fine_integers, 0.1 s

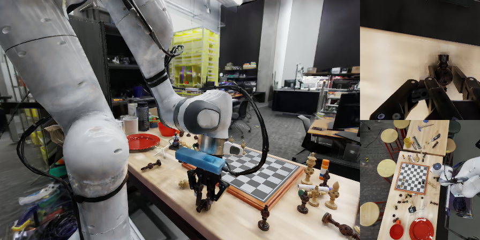R 256 -93 13, -21 -4 -98, -16 99 -1, 28. Camera -97 -389 391, 64 73 -24, 75 -66 0
25625,-9278,1302,2307,-29228,350,2833

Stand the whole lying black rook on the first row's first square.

25627,-9235,1399,2329,-29223,241,20
